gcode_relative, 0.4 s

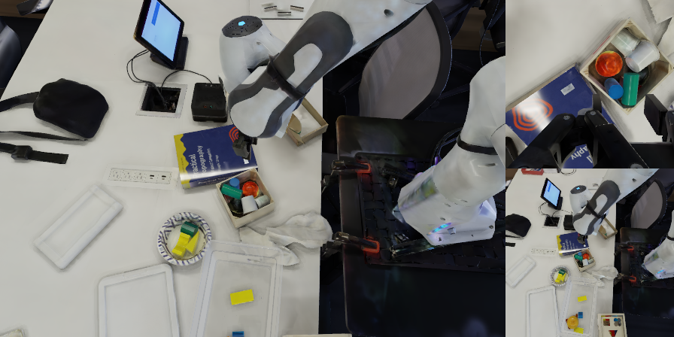R 443 -112 229, -6 9 -99, 28 96 7, 47. Camera 416 327 933, 2 -48 -88, -100 -7 2

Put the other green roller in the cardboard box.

G91 G1 X10.9 Y22.5 Z-32.5 A0.1 B-0.5 C-4.8 S47.3
